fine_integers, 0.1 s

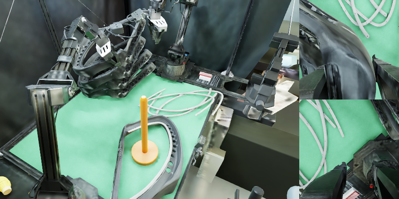R 34 -245 325, 13 3 -99, 74 -66 8, 27. L 128 -57 276, -36 -42 -83, -73 68 -3, 47. Camera -335 523 723, 34 -65 -68, -89 -47 1
3389,-24519,32494,28330,12751,1978,2725,12780,-5742,27590,10222,-23778,3457,4657

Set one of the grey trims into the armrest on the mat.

2192,-24207,28604,28147,12695,1563,2638,12777,-5734,27562,10224,-23778,3452,197
